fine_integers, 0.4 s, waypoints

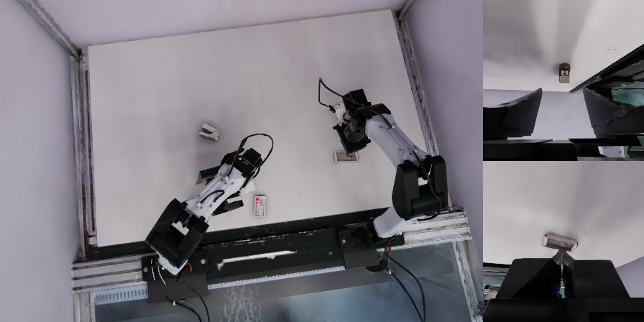R 279 -286 39, 0 0 -100, 25 -97 0, 0. L 194 184 64, -6 36 -93, -98 -19 -1, 83. Camera 61 96 1163, 20 -3 -98, -14 -99 0
27868,-28573,3900,31162,3951,-17,0,19362,18438,6357,-22137,18280,3996,8337

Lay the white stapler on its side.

27204,-28474,3606,29757,10104,-280,0,25248,17673,8472,-25124,15846,2053,8588
